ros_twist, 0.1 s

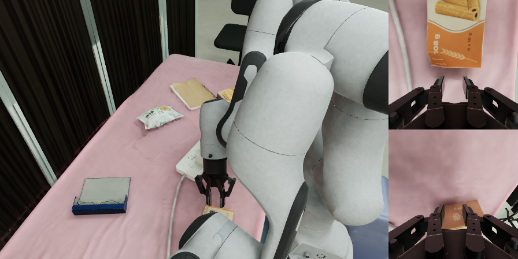R 269 257 40, -24 48 -84, -97 -13 21, 32. L 225 537 45, 2 -18 -98, -99 -13 1, 32. Camera 148 724 827, 28 -66 -69, -92 -39 0

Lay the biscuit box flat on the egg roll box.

right_twist: {linear: {x: -0.001, y: -0.002, z: 0.136}, angular: {x: 0.00, y: 0.00, z: 0.00}}
right_gripper: {position: 0.032}
left_twist: {linear: {x: -0.001, y: 0.009, z: 0.134}, angular: {x: 0.00, y: 0.00, z: 0.00}}
left_gripper: {position: 0.032}
